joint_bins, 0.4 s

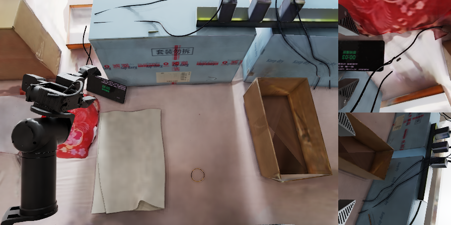R joints 25 -21 -75 -154 1 75 96, 266 -448 276, 75 31 -58, 38 -93 -1, 108. L joints -11 23 3 -105 119 18 79, 538 276 61, 49 -21 -84, 77 -34 54, 81. Camera 156 38 762, 36 -2 -93, -5 -100 0

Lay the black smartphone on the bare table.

128 128 128 128 128 128 128 255 128 132 120 132 128 122 120 184
